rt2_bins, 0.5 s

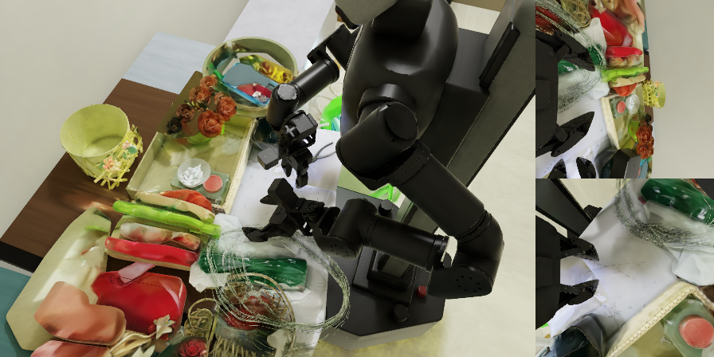R 204 19 65, 3 3 -100, 81 -59 1, 45. L 263 233 173, 80 -11 -59, -15 -99 -1, 92. Camera 14 756 1264, 19 -50 -84, -94 -35 0

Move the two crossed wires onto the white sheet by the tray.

0 123 134 124 124 132 130 135 128 128 128 128 128 128 0
